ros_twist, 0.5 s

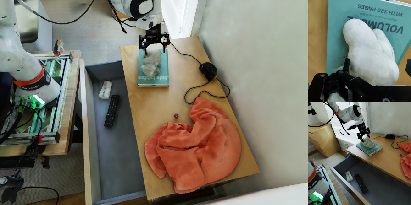R 538 159 75, 6 -25 -97, 99 11 3, 88. Camera 479 -539 843, 4 47 -88, 100 -6 1

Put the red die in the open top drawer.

twist: {linear: {x: 0.026, y: -0.097, z: 0.112}, angular: {x: 0.07, y: 0.05, z: 0.22}}
gripper: {position: 0.088}
